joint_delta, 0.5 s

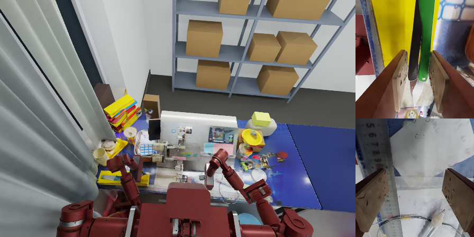R joints 145 -85 -130 -87 43 124 -36, 338 -167 56, 0 1 -100, 100 -6 0, 49. L joints 56 111 74 109 26 -129 111, 356 254 111, 15 -10 -98, 99 3 15, 18. Camera -66 37 1179, 64 0 -77, 4 -100 3

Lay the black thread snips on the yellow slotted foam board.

R500500500500500500500499 L519516442517564504582482
